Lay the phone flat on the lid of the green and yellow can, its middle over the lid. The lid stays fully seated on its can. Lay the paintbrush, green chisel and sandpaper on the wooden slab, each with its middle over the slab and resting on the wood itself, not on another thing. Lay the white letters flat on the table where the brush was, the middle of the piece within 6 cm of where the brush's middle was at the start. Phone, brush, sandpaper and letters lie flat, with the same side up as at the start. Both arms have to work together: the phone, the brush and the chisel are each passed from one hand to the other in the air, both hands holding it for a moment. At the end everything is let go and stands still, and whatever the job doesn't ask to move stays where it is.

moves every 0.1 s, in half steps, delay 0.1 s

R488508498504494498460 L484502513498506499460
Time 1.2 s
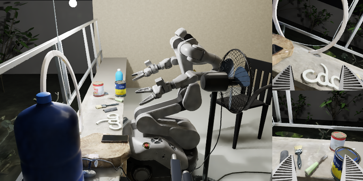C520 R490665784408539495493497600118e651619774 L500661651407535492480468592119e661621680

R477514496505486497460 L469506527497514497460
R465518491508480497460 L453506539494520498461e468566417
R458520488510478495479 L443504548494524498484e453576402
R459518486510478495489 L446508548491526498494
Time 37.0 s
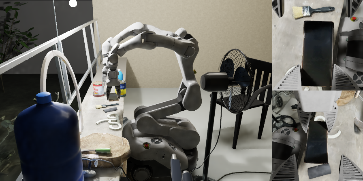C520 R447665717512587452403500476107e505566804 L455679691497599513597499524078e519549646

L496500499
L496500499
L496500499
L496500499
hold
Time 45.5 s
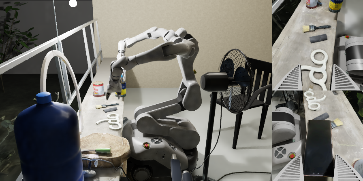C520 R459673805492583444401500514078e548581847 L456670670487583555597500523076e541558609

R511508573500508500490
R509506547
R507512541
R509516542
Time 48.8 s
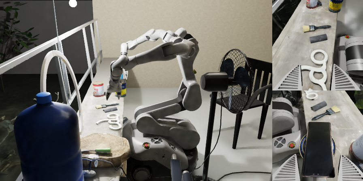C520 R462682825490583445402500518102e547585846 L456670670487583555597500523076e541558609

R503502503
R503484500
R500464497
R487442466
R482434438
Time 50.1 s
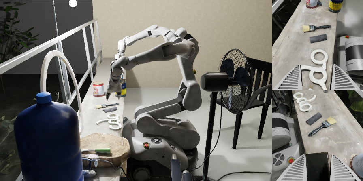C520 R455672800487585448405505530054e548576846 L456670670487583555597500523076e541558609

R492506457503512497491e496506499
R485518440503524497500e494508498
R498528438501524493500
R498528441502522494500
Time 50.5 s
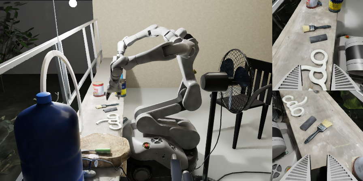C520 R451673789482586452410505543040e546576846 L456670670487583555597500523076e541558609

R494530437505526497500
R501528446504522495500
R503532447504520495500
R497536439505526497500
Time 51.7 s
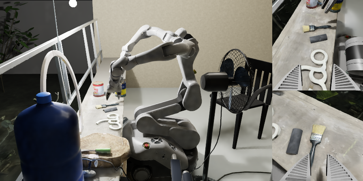C520 R445691759464590474445502584040e526576835 L456670670487583555597500523076e541558609

R499534473501516498500
R502532476500514497500
R501526480500512500500e485524487
R500520484500510500500e488524490
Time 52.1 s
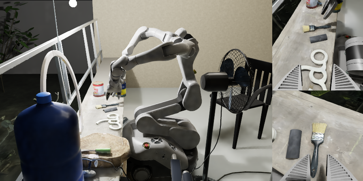C520 R445697755462590480455501589040e521578831 L456670670487583555597500523076e541558609

R510518488500508497500
R505514491500506497500
R501512490498506499500
R499512492500506500500
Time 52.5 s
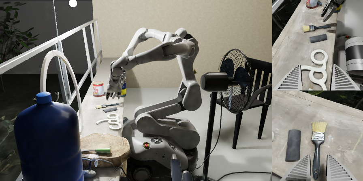C520 R445700753461591482459500591040e519581829 L456670670487583555597500523076e541558609

R499512492500506500500
R501510490498506499500
R501510493498506499500
R500506494
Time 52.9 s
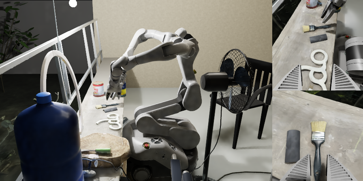C520 R445702752461591484462500593040e518582828 L456670670487583555597500523076e541558609

R501502496
hold
hold
hold
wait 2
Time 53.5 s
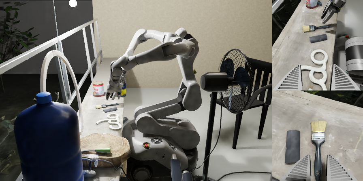C520 R445703752461591484463500593040e517583827 L456670670487583555597500523076e541558609

hold
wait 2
R493512496
R487522494
R484534491
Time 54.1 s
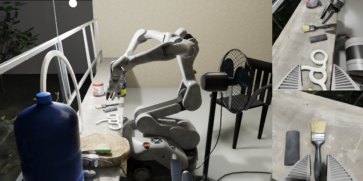C520 R444704752460591485464500593040e517584826 L456670670487583555597500523076e541558609

R482538490
R485532490
R488526492
R488522492
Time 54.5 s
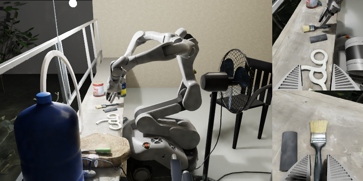C520 R441711750461591485464501593040e514587823 L456670670487583555597500523076e541558609

R490520494
R494512495
R495510496
R493508496
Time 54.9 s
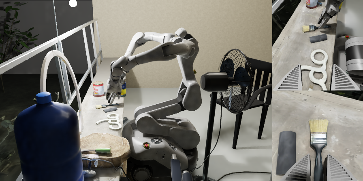C520 R440714750461591485464500593040e513589821 L456670670487583555597500523076e541558609

R493510496
R494506498
R495506496
R494508495e500514497
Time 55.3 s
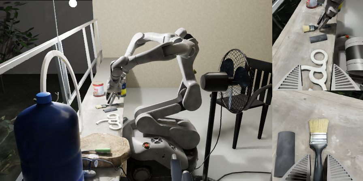C520 R439716749461591485464501593040e512590820 L456670670487583555597500523076e541558609

R494506495e501514498
R502510504
R500506506
R497502503
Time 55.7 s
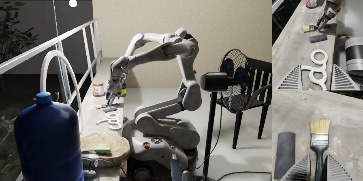C520 R438717748461591484464501593040e512592819 L456670670487583555597500523076e541558609

R497500503502498501495
R499500502502498501495
R500500500500498500493
R503500500500500500493
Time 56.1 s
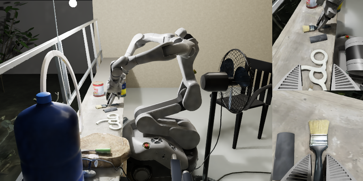C520 R438717749461591484464500593034e512592819 L456670670487583555597500523076e541558609

R500500500500500500493
R500500500500500500493
R498500499500500500493
R498500499500500500493
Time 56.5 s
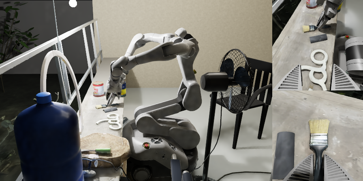C520 R438717749461591484464500593022e512592820 L456670670487583555597500523076e541558609

R500500500500500500493
R500500500500500500493
R500500500500500500494
R500500500500500500495
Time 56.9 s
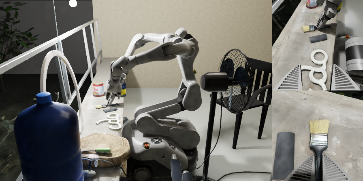C520 R438717749461591484464500593015e512592819 L456670670487583555597500523076e541558609

R500500500500500500495
R500500500500500500507
hold
hold
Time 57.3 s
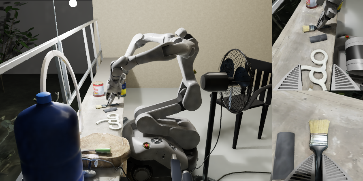C520 R438717749461591484464500593015e512592819 L456670670487583555597500523076e541558609

hold
R500482497500500500490
R502462494
R505436470500492500490
R507422446500482500490
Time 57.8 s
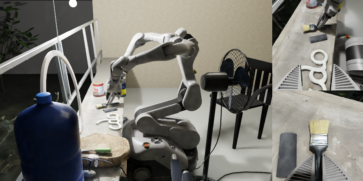C520 R439713747461591484462500593015e512590820 L456670670487583555597500523076e541558609

R508434438500472500490
R509452440499464502490e491482489
R506464447500460503490e492490488
R511474454502462501490
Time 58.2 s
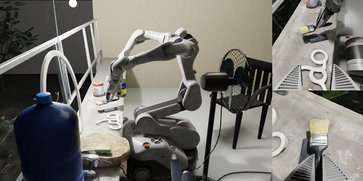C520 R441701735465590475443501582015e510584817 L456670670487583555597500523076e541558609

R508472451503462500490
R504468446502460501490
R504470446500460503490
R506472447500462500490
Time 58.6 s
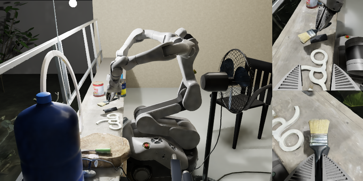C520 R444696724474591467422501563015e507581813 L456670670487583555597500523076e541558609

R506472447500462500490
R504472446500460503490e485498466
R506474444500460503490e484502463
R513484448501462498490
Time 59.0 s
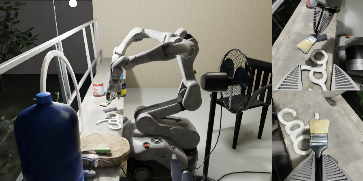C520 R445690713484590460407500537015e504578806 L456670670487583555597500523076e541558609

R513482445500462500490
R509478440500462503490
R508478444502462501490
R504478449500466503490
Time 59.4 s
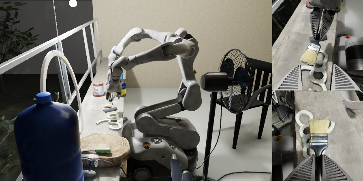C520 R449687702497591458400501510015e501578797 L456670670487583555597500523076e541558609

R501486464499478502490
R503490471500480500490e495514472
R504494474502480501490
R506494474500484500490
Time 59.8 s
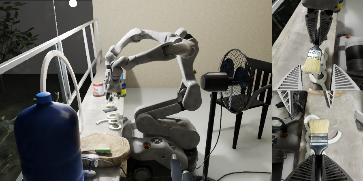C520 R450684695504591458400500492015e500578789 L456670670487583555597500523076e541558609

R505494478500486500490
R503496481499490502490
R502498488499494502490
R501498490500494500490
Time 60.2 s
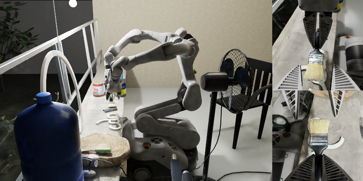C520 R451683691507591458401500484015e499579785 L456670670487583555597500523076e541558609

R501496490500492500490
R500496487500492500490
R500498487500492500490
R502498488499494502490
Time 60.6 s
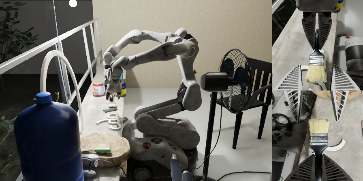C520 R451682689509591459402501479015e499580783 L456670670487583555597500523076e541558609

R502498491
R501500496
hold
hold
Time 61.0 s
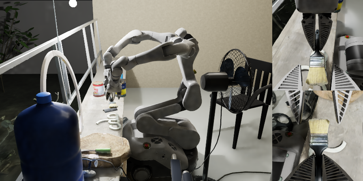C520 R451682688510591459403500477015e499580782 L456670670487583555597500523076e541558609

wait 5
L498514509
L496526517
L494534526500502500500
L494532526
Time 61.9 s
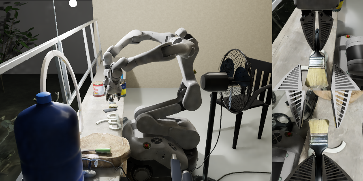C520 R451682688510591459403500477015e499580782 L455674672487583554597500523076e540560610

L496528523501504498500
L496522520
L498516514
L497512513
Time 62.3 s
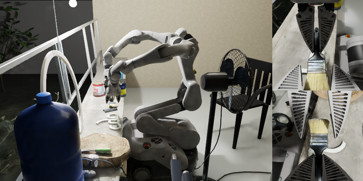C520 R451682688510591459403500477015e499580782 L454679675488583555598500521076e536562613

L495510512
L497510510
L497508510
L497506510
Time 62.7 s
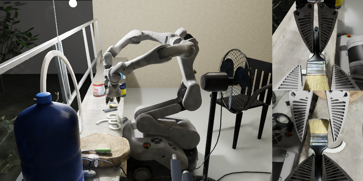C520 R451682688510591459403500477015e499580782 L454682677488583555598500521076e534563614

L496502507
L496502507
L495504509
L496502507500500500460
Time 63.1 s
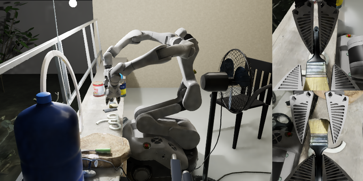C520 R451682688510591459403500477015e499580782 L454683678488583555598500521076e534564614

L496500505500500500460
L497498503500500500460e504506495
L500498503500500500460e505506494
L502500501502500501460
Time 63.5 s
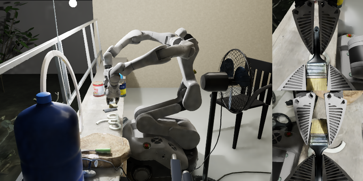C520 R451682688509591459403500477015e499580782 L453683678488583554598500521053e533565614

L500498503502500501460
hold
hold
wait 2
R500500500500500500536
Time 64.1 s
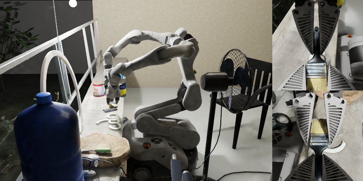C520 R451682688510591459403500477015e499580782 L453683678488583555598500522053e534565614

R500500500500500500536
R500500500500500500525
R500500500500500500506
hold
